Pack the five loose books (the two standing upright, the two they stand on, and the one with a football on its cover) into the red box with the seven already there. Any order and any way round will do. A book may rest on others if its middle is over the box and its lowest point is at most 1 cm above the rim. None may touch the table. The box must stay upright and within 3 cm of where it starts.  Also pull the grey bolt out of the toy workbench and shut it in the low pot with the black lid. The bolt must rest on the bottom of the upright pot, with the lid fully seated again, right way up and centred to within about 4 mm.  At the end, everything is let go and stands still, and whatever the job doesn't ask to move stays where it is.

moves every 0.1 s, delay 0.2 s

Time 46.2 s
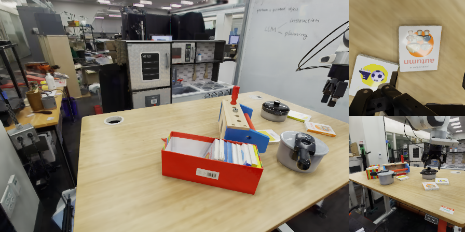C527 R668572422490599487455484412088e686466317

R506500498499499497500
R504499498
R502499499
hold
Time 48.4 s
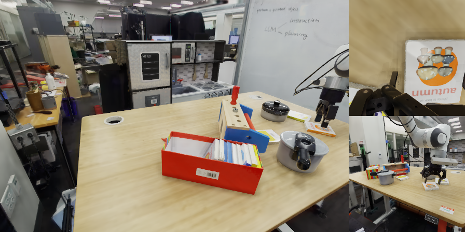C527 R670597421492598485457483412088e694475326

R495508493
R495507491503501498500
R495506490504501497500
R496505489506501496500
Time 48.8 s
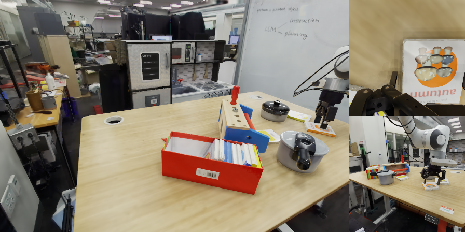C527 R669598420492598485457483412088e694475326

R497504489507501495500
R498504488506501495500
R500504488504501496500
R500505487503501497500
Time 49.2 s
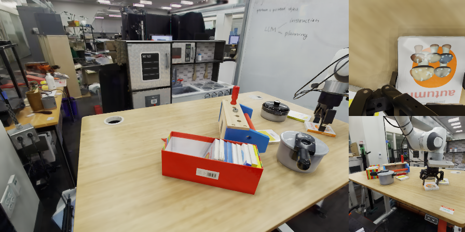C527 R668600419493599488457486411088e693474325

R500507487502501497500
R499507486502501498500
R498507485
R498507484
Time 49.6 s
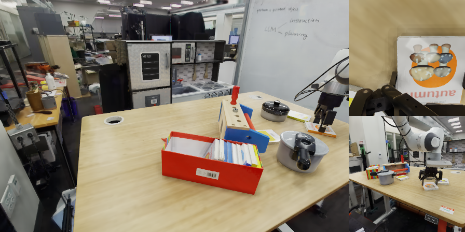C527 R667600418494599490457489411088e692473324

R498507483
R498507484
R498507485
R498507486
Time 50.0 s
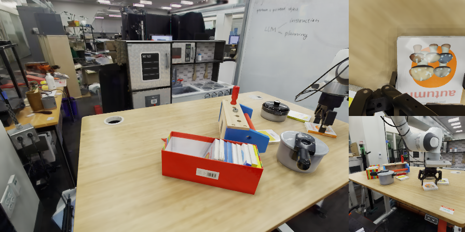C527 R667600417495599491457490410089e691472323

R498507486
R498508487
R498508487
R498508488
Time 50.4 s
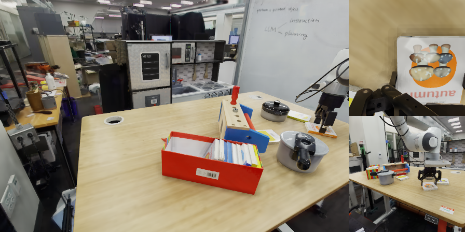C527 R667600417496600492456491410089e691471323

R498508489
R498508489
R498508490
R498508490
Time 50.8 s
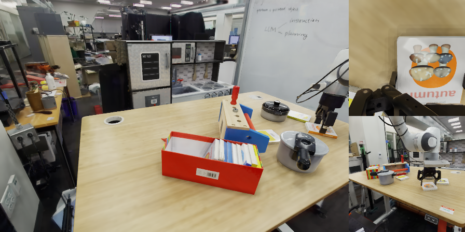C527 R667600416496600493456492411089e690470322

R498508490
R498508490
R498508490
R498508490
R498508490
R498508490
R498507490
R498506490
R498506489500501500500
R498506489
R498506489501501499500
R498506488501501499500
R497506489502501499500
R497506489502500498500
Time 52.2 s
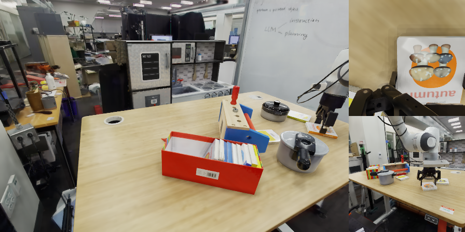C527 R667600416497600494456493411089e689470321

R497506489503500498500
R497507489503500498500
R497506488504500497500
R496506488505500497500
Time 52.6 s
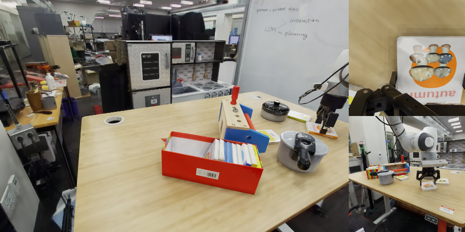C527 R667599415498600498455497411089e688468320

R496506487505500496500
R496506486506500496500
R495505485506500496500
R495505484507500496500
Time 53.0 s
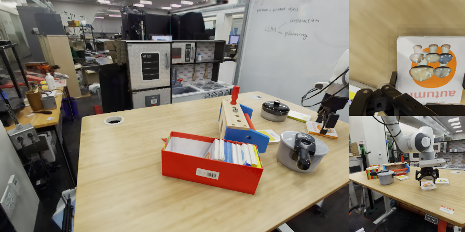C527 R666598415501600504455504411089e685466317

R496505485508500495500
R496504486508501495500
R496504486509501494500
R496504486509501494500
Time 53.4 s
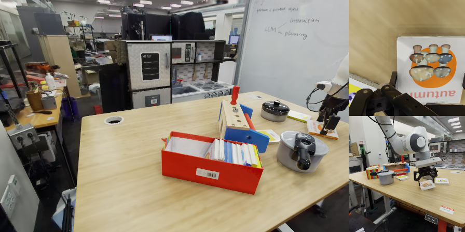C527 R666597414505599513456514411089e682463314

R496504486510500494500
R496504486510500494500
R496504486510500494500
R496504486509501495500
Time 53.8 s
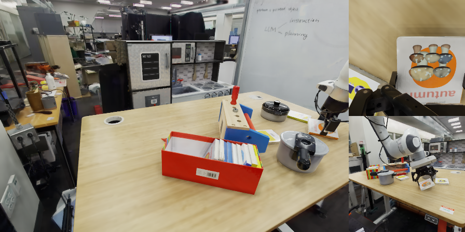C527 R666596414512596525457527414089e677461310

R496504487509501495500
R496504487509501495500
R496504487510501495500
R496504487510501495500
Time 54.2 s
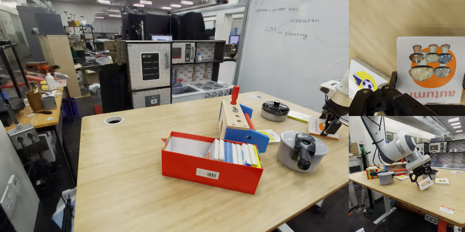C527 R665594413518591537459541418089e674460308

R496503487509501495500
R496503487509501496500
R496503488509501495500
R497503489510501494500
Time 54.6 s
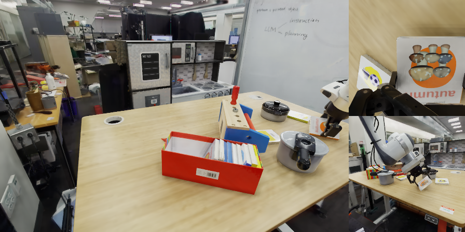C527 R665593411523585548462553424089e672459306

R497502490511501494500
R497502490511501494500
R497502490511502494500
R497502490511502494500
